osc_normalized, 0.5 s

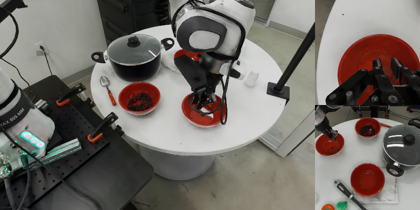R 459 -254 77, -14 12 -98, 43 90 4, 24. Camera 60 -468 576, 46 47 -75, 69 -72 -3

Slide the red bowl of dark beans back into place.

[-0.332, 0.279, 0.106, 0.123, -0.181, 0.207, 0.44]
